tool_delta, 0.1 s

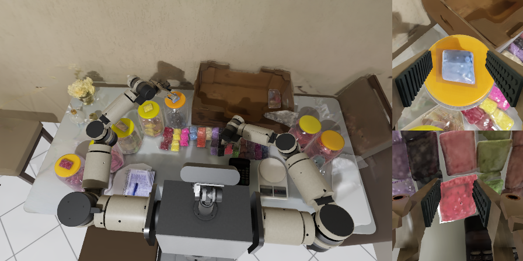R 218 1228 636, 1 100 8, 98 0 -18, 33. L -99 1012 842, 47 77 44, 67 1 -74, 56. Camera 1280, 2 86 52, 100 -2 0

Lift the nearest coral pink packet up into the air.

R494494489503498513467 L500500500500500500501
